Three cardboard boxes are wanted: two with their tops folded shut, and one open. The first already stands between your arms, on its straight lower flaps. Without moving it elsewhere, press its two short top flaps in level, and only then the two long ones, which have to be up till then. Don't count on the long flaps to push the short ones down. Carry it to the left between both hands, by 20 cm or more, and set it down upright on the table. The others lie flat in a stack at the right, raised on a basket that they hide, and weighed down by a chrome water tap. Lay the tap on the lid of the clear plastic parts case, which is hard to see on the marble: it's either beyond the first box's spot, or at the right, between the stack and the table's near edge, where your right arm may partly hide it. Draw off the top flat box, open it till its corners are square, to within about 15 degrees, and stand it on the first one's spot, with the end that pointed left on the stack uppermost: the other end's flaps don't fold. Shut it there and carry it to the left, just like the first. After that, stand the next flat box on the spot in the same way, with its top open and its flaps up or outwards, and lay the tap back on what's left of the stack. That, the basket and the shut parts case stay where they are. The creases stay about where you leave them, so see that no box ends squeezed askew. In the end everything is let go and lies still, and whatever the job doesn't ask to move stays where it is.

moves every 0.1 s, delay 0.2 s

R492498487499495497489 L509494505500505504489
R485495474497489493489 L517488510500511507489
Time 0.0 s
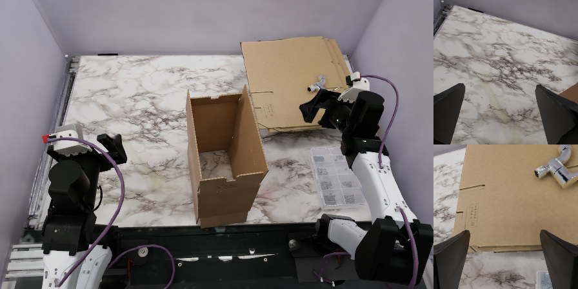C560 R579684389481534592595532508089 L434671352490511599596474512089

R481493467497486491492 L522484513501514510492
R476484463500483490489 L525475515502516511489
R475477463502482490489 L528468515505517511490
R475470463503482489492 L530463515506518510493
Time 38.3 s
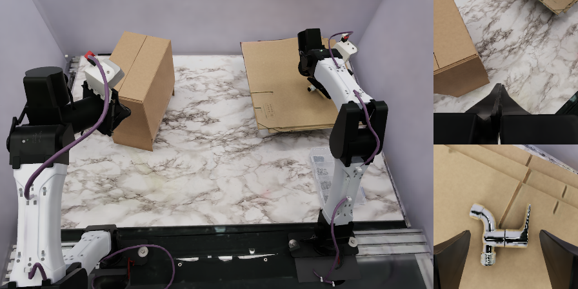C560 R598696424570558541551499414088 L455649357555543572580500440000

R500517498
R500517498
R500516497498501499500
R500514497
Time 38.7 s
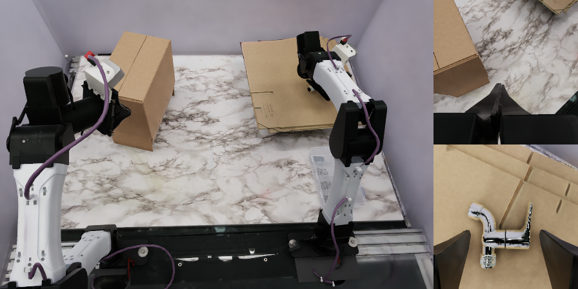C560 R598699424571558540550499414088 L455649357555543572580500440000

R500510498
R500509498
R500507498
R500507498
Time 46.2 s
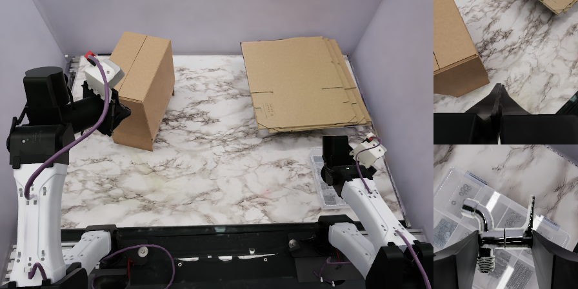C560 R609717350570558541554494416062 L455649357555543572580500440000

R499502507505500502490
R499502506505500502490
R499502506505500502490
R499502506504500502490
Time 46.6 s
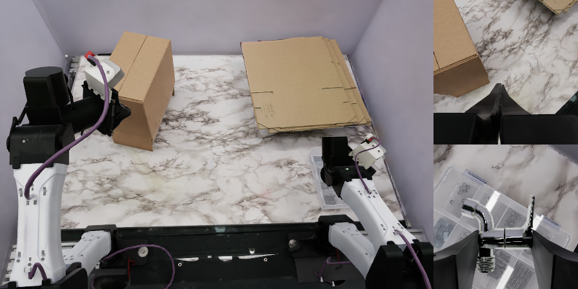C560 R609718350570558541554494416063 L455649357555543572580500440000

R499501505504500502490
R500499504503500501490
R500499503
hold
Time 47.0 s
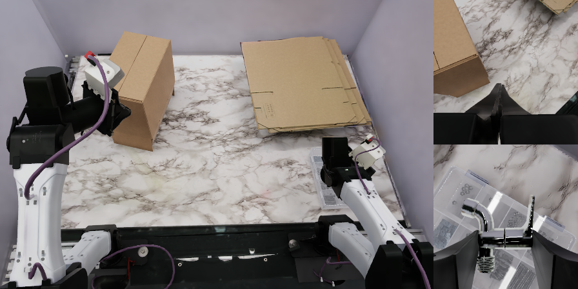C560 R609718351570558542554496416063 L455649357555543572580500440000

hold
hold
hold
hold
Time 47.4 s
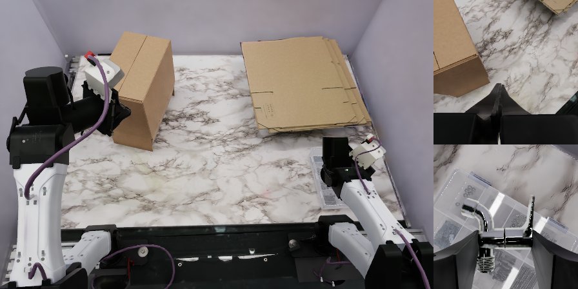C560 R609718352569558543554498416063 L455649357555543572580500440000

R500502499
R500504499
R500504499500500500523
R500503500500500500523
R500501501501500500522
hold
R500503497
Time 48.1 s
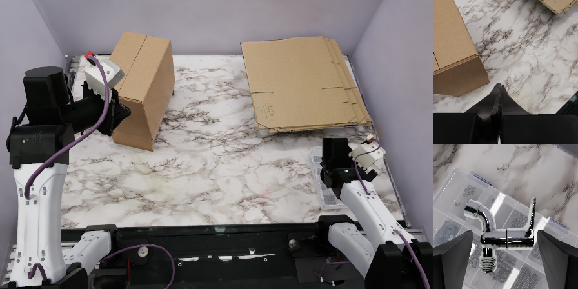C560 R609718352569557543554499416083 L455649357555543572580500440000

R500504496
R500504496
R501496493495500500500
R501487490493500499500
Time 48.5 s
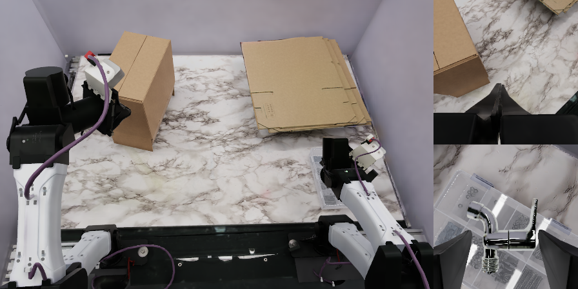C560 R609718353569557544554500416084 L455649357555543572580500440000

R501477490493500499500
R500467495496499500500
R501456497
R501452494497500499500
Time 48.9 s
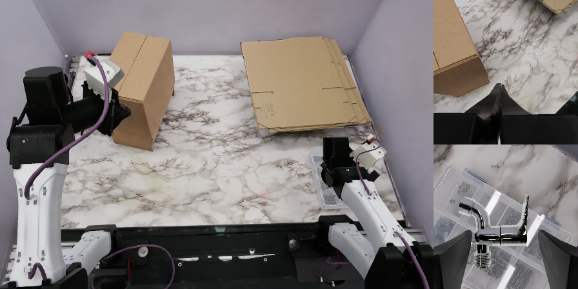C560 R609716350570559541554495416084 L455649357555543572580500440000

R499440501498499497500
R497431508500499496500
R491443519501496493500
R485461526501493491500
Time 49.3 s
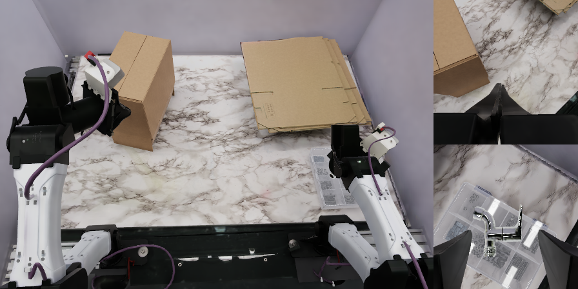C560 R609701351570558543554498416084 L455649357555543572580500440000

R481478530500492490500
R486483525501494491500
R484479531504493491500
R481479536506492490500
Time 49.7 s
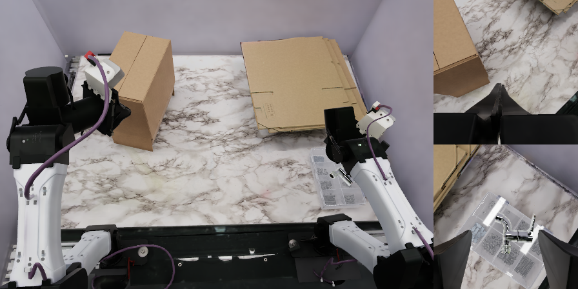C560 R604692359569554548561493421084 L455649357555543572580500440000

R476477542506489489500
R479479537505491491500
R479480537505490491500
R477479539505489490500
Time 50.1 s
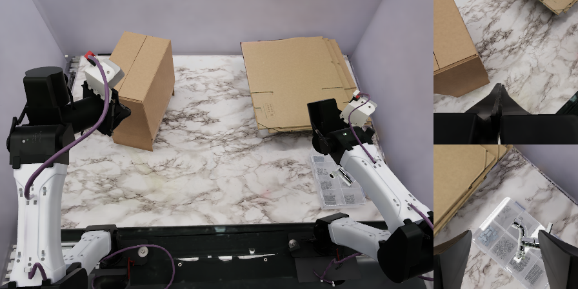C560 R596691369567549555569486429084 L455649357555543572580500440000

R472479543504487489500
R475480538504489490500
R474480539504489490500
R474479540505489490500
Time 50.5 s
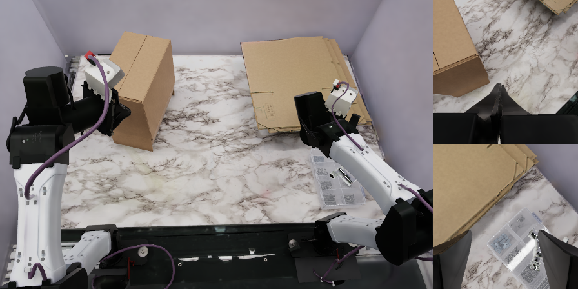C560 R591691377564545562575481436084 L455649357555543572580500440000

R469479544505488489500
R474480536505490492500
R474480536505489491500
R473479538505489491500
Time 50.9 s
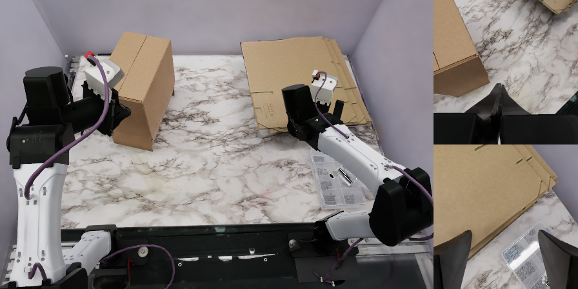C560 R582691388560539570580472447084 L455649357555543572580500440000

R467479544504487490500
R463481547503485489500
R462482547503485490500
R462482546504484490500
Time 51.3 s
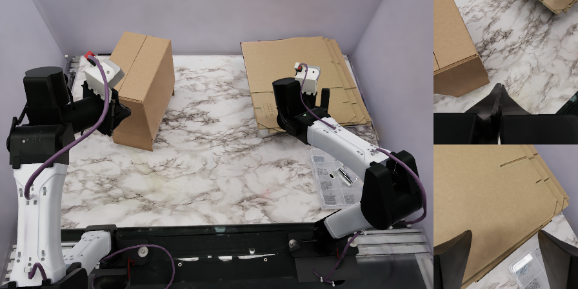C560 R577690397556535575582465454084 L455649357555543572580500440000

R460482547504483491500
R458483547503482491500
R457483547503482491500
R456483547503481491500
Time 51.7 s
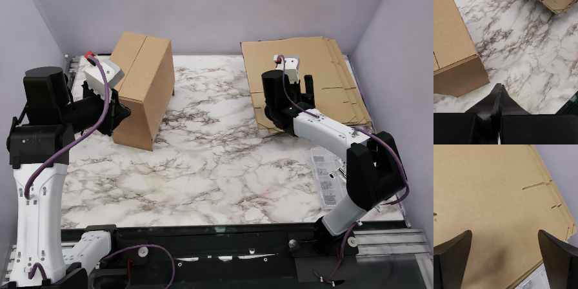C560 R568691409549529582582454467084 L455649357555543572580500440000

R455484546502481491500
R456485545502481491500
R455485546502481491500
R454486545502481491500
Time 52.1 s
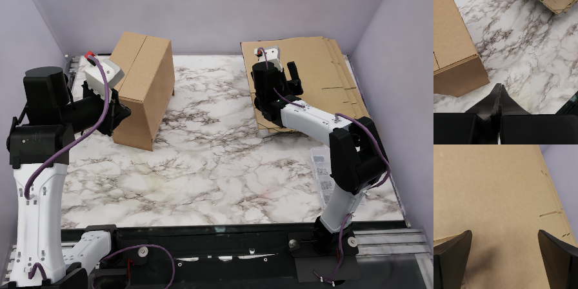C560 R560691420542527587581446478084 L455649357555543572580500440000

R454487544502481491500
R454487543502481491500
R454487543501480491500
R454487542501480491500
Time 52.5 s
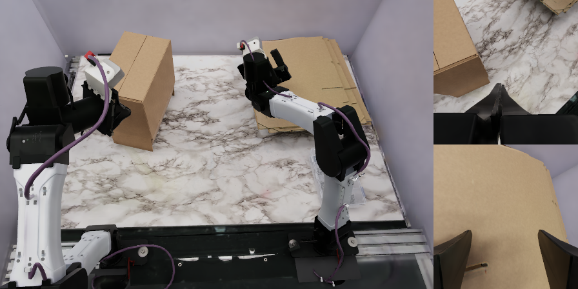C560 R551691432532525591577437490084 L455649357555543572580500440000

R454487543502481492500
R456490542502482493500
R458492540502483493500
R469502538502487496500
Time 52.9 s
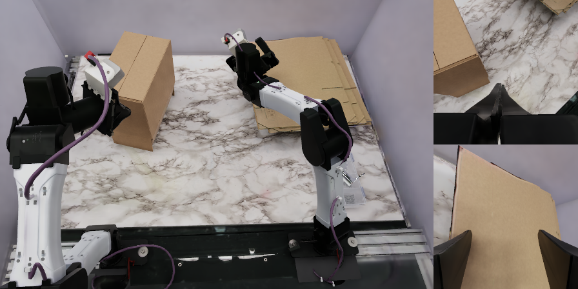C560 R542690445520523595572431501084 L455649357555543572580500440000

R479509535503491499500
R486508526503494500500
R492510521503496501500
R496505519504498503500
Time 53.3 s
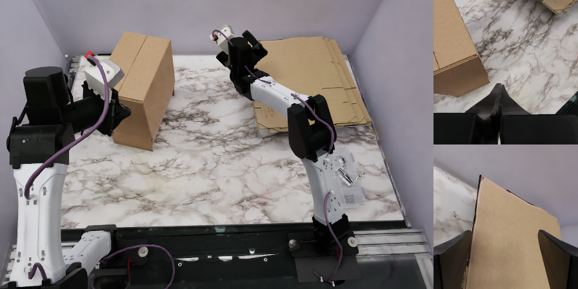C560 R534694455512523597569428508084 L455649357555543572580500440000

R495495517506498504500
R494494516507498504500
R493495513506497504500
R492495513506497504500
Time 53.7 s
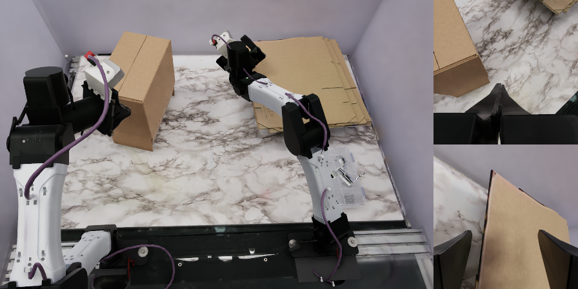C560 R535701458513525596567427510084 L455649357555543572580500440000

R492496512506497503500
R493495512505498503500
R493494511505498503500
R493494511505498503500
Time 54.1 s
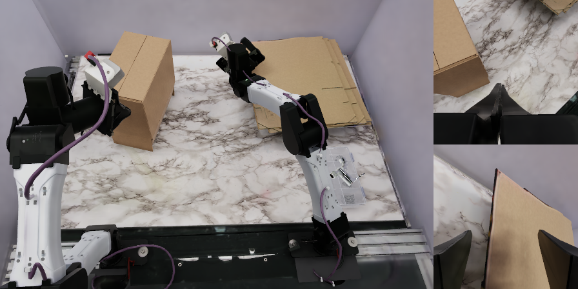C560 R535705459512524596568427510084 L455649357555543572580500440000

R494494511505498503500
R494492511505498503500
R494489510505498503500
R494486510506498503500
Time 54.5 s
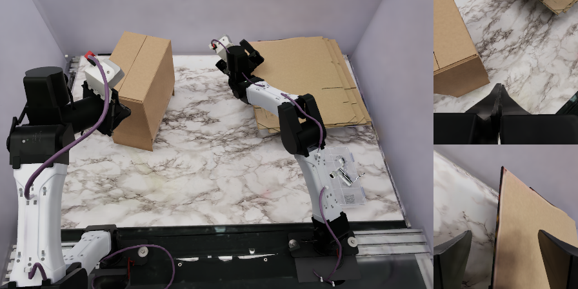C560 R535707460513525596567427510084 L455649357555543572580500440000

R493484509506497504500
R493484509506497504500
R493485509505497503500
R494486508505498503500
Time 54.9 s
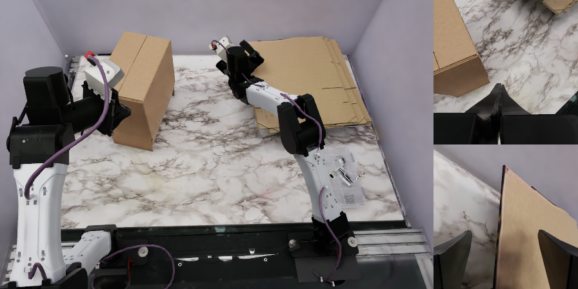C560 R535708460513525596568427510084 L455649357555543572580500440000

R496491505503499502500
R498498502
R499503500
R500504499
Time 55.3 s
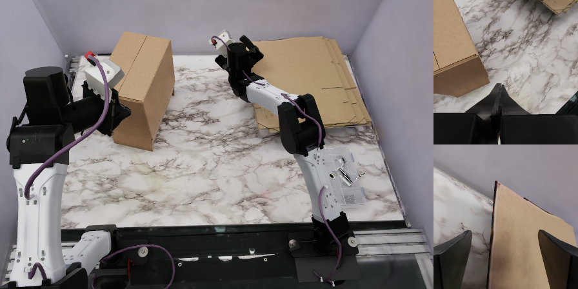C560 R533704462510520597570429507084 L455649357555543572580500440000

R500503499
hold
hold
hold
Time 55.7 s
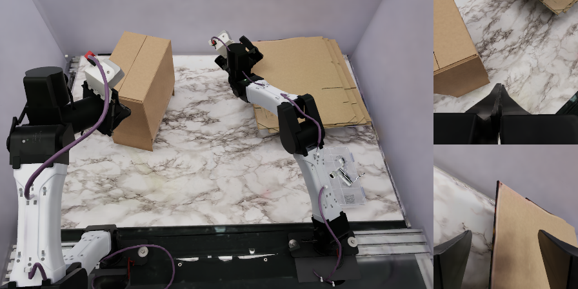C560 R533704462510521597570429508084 L455649357555543572580500440000

R507500497500504498500
R514499495500509497500
R519499493500511496500
R521499492500513496500
R520500492500513496500
R520500492500512496500
R515497494501509498500
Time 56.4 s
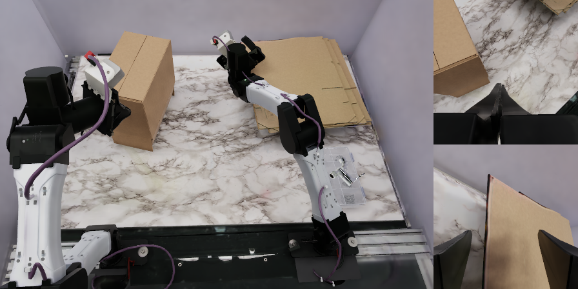C560 R536704462517520597569427502084 L455649357555543572580500440000

R509495497502506499500
R507489499505505501500
R506483500509505503500
R507480501511506504500
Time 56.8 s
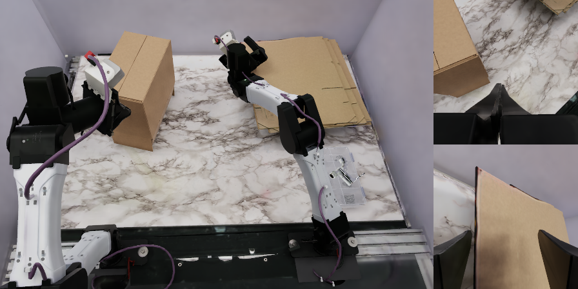C560 R539703461524518595568426497084 L455649357555543572580500440000

R507478501512506505500
R508478500512507505500
R509479499512507505500
R511480498511508505500
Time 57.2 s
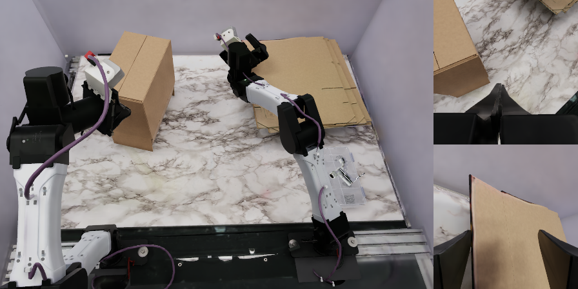C560 R539699462526511596570430489084 L455649357555543572580500440000

R512481496511509505500
R514483494510510505500
R515484493509511505500
R513487494508509504500
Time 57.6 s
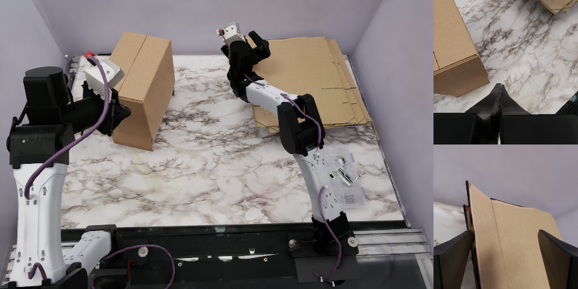C560 R541693462530503595572434479084 L455649357555543572580500440000

R511489494506508503500
R500495499503500501500
R490500504500493500500
R485505503496489498500
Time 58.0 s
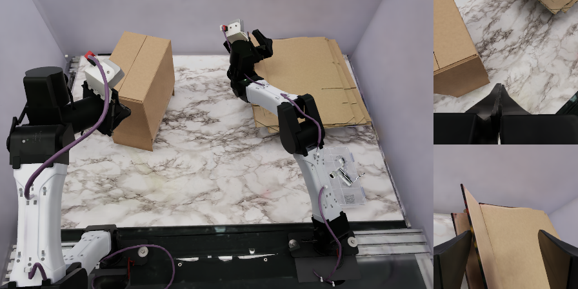C560 R543690462536497593573439470084 L455649357555543572580500440000

R483509500493488497500
R488513487488490495500
R493515475484493493500
R496513464481494492500
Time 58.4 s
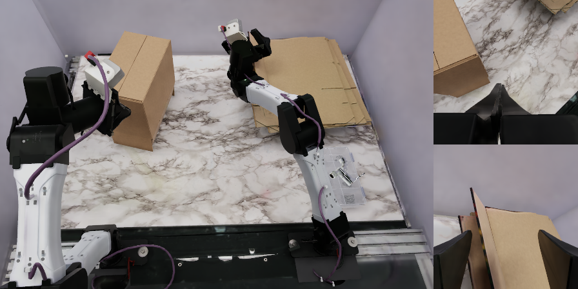C560 R541691463530498595575438475084 L455649357555543572580500440000

R497499460483495494500
R495490458484495495493
R493491460486496496493
R493495467488496497494
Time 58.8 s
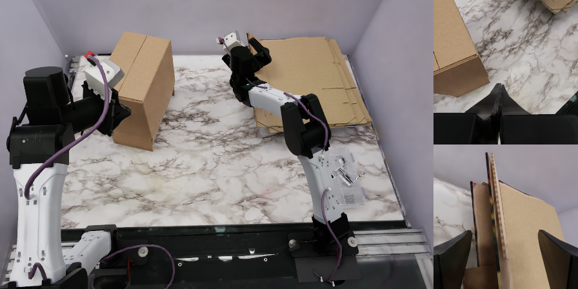C560 R542698455526513596569428491084 L455649357555543572580500440000

R493499470489496497494
R495502472490497497495
R496500473491497497500
R496495475493497499500
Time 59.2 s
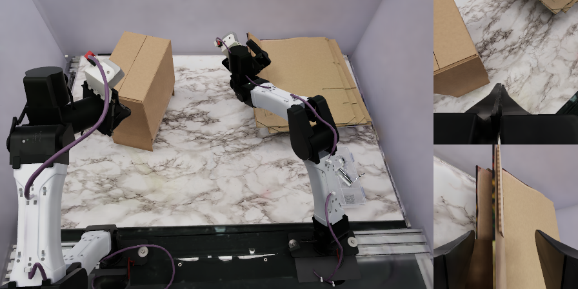C560 R540698448524523594566425502073 L455649357555543572580500440000

R497492481497498500493
R499492487500499502493
R501495489501500502468
R501498490501500502473
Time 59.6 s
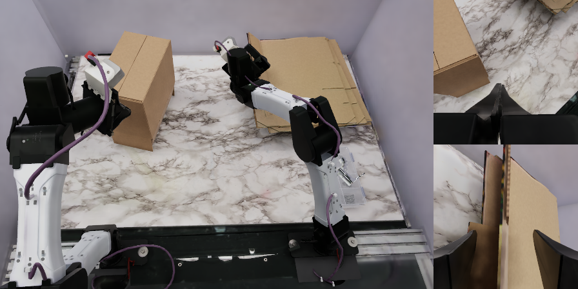C560 R540699445523527593564424506069 L455649357555543572580500440000

R502498491501500502481
R501494493
R501492493
R499491493
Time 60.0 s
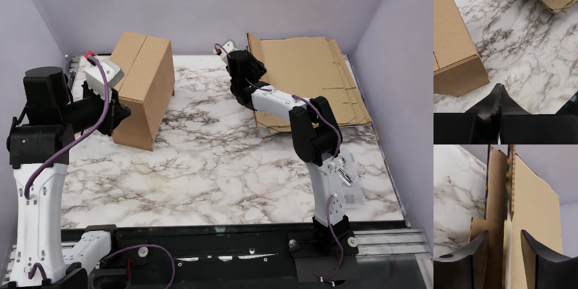C560 R541701444524528593564423507040 L455649357555543572580500440000

R499491493
R499492492
R499492493
R499491494
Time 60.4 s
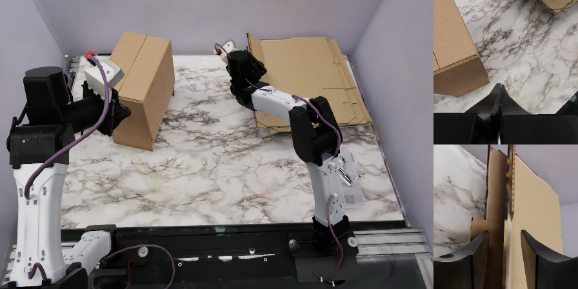C560 R541701444523528593564423507040 L455649357555543572580500440000

R500488496
R499491497
R499496498
R499502499
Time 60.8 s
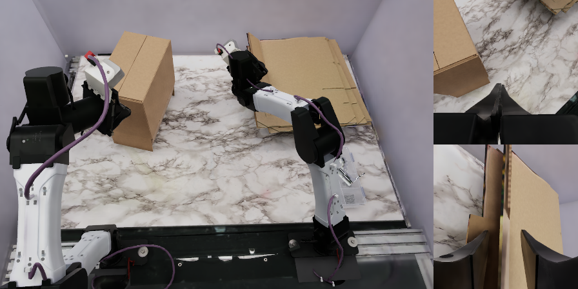C560 R541699443523527593565424506040 L455649357555543572580500440000

R498505499
R498505500
R498504500
R499504500
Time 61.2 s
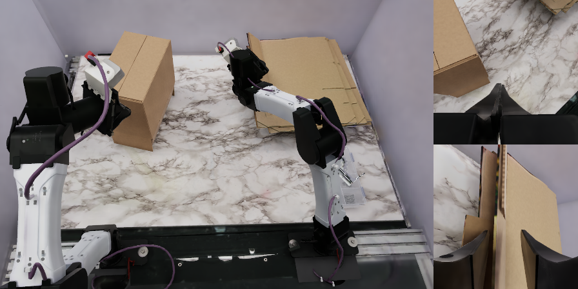C560 R541698442523526594566425505040 L455649357555543572580500440000

R500504500
R500504501
R500504501
R500504500
R500503500
R500504500
R500503501
R500503501
R500503500
R500503500
R500503500499500499460
R500503500499500499460
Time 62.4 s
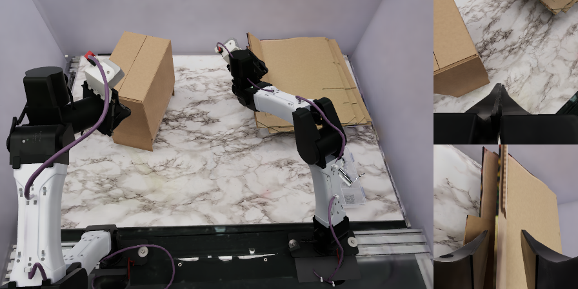C560 R541698442523526594566425505040 L455649357555543572580500440000

R500503500499500499474
R500503501
R500503501
R500503501
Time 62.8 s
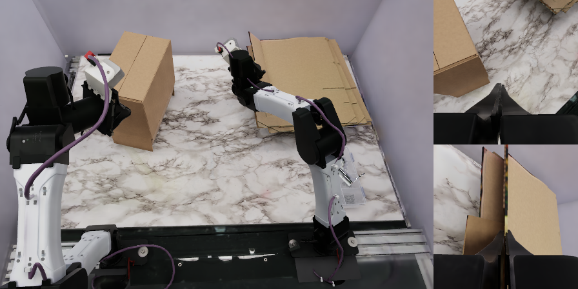C560 R541698442523526594566425505003 L455649357555543572580500440000

R501497499
R502491497497500498498
R502485495497500498498
R502479494497500499498
R503471487497501501498
R504463481498501504498
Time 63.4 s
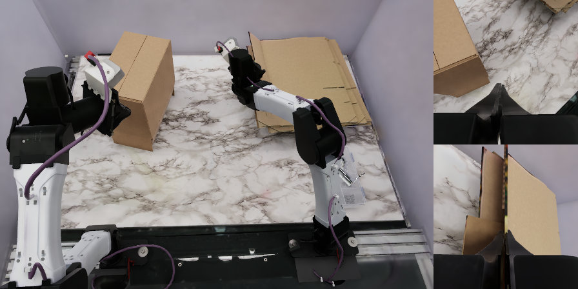C560 R541697442523528593565424506003 L455649357555543572580500440000

R506453468498501508498
R509442457499501511498
R511435451500501514498
R513433448501502515498
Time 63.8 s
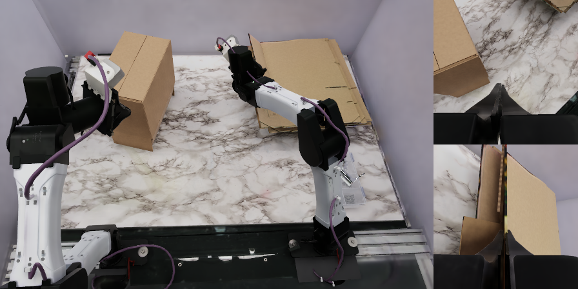C560 R541693438523533592566425510003 L455649357555543572580500440000

R513439447501502516498
R513449447499502516498
R513457445498501518498
R514462444497501519498
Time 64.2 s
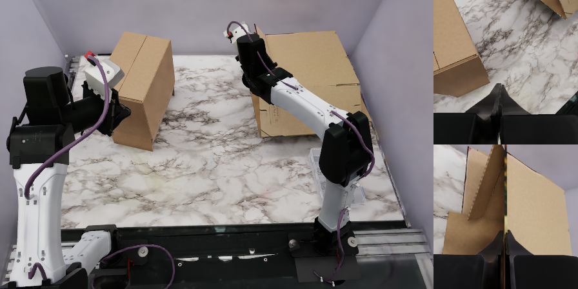C560 R543673426520533592575435508003 L455649357555543572580500440000

R514469444497501519498
R514474445497501519498
R512481453498501516498
R511487453498500516498
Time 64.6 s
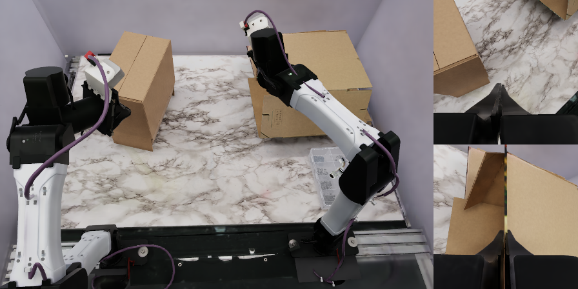C560 R546661412515537592585448507003 L455649357555543572580500440000

R510490452499499516498
R508493460499499514498
R509489458498496515498
R508486458497493517498
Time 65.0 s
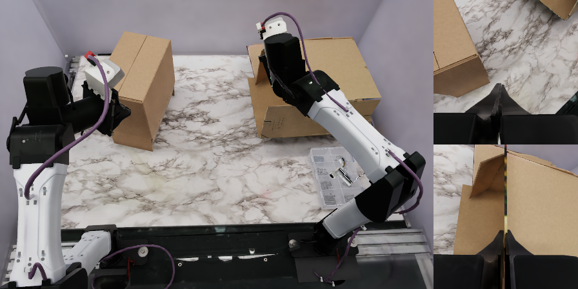C560 R549657400510540591591460508003 L455649357555543572580500440000

R512474465497490519498
R517458473498488520498
R521446483500488520498
R520437488502488520498
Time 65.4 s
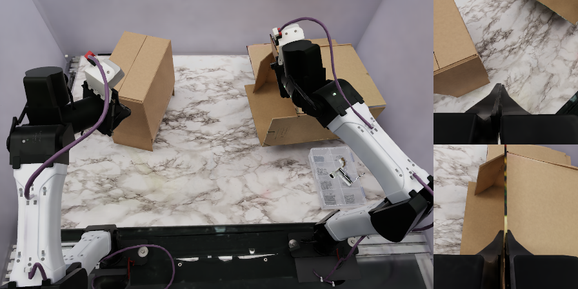C560 R552653389499545589595472515003 L455649357555543572580500440000

R513439486503485518498
R508443485503483516498
R504449486503482514498
R502451486503481512498
